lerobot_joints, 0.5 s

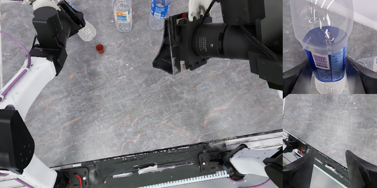R joints 28 99 125 -75 -18 20, 304 -70 346, 41 57 -71, 38 -81 -44, 55. L joints -11 118 80 13 -8 -31, 571 196 114, 90 -4 -43, 16 -89 42, 53. Camera 157 11 741, 17 -4 -98, -11 -99 2
{"right_j1.pos": 28.0, "right_j2.pos": 98.5, "right_j3.pos": 125.4, "right_j4.pos": -75.5, "right_j5.pos": -18.1, "right_j6.pos": 19.7, "right_grip.pos": 64, "left_j1.pos": -11.3, "left_j2.pos": 117.9, "left_j3.pos": 79.8, "left_j4.pos": 12.6, "left_j5.pos": -7.8, "left_j6.pos": -31.0, "left_grip.pos": 62}

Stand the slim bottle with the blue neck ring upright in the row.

{"right_j1.pos": 28.0, "right_j2.pos": 98.5, "right_j3.pos": 125.4, "right_j4.pos": -75.5, "right_j5.pos": -18.1, "right_j6.pos": 19.7, "right_grip.pos": 64, "left_j1.pos": -10.4, "left_j2.pos": 124.3, "left_j3.pos": 71.6, "left_j4.pos": 55.9, "left_j5.pos": 14.5, "left_j6.pos": -5.4, "left_grip.pos": 14}
